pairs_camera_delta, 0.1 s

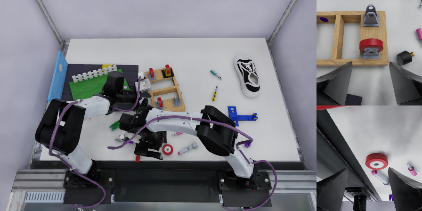R 12 179 941, 11 55 83, 23 -83 51, 71. L -33 -15 998, 91 0 42, 23 84 -49, 66. Camera 955, -2 -48 -88

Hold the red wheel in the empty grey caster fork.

R: position x=+18 y=-15 z=-4 rotation rx=+2.1 ry=+3.4 rz=+0.0 grip=+1 | L: position x=+1 y=+0 z=-4 rotation rx=+1.2 ry=+0.1 rz=-0.5 grip=-1
